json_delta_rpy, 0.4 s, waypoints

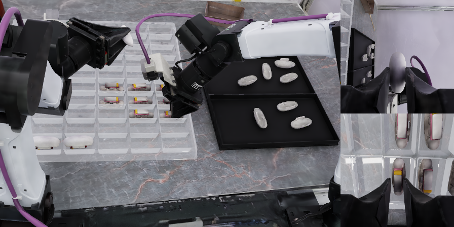R 282 9 32, -4 53 -85, 100 2 -3, 20. L 372 135 182, 79 -61 -2, 2 0 100, 22. Camera -266 190 713, 61 -20 -77, -12 -98 16

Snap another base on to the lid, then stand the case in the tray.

{"right": {"position": {"x": 0.8, "y": 0.7, "z": 0.9}, "rotation": {"roll": 0.1, "pitch": -0.1, "yaw": 0.0}, "grip": 0.18}, "left": {"position": {"x": -0.1, "y": 0.0, "z": -0.1}, "rotation": {"roll": 0.0, "pitch": 0.0, "yaw": -0.1}, "grip": 0.00}}
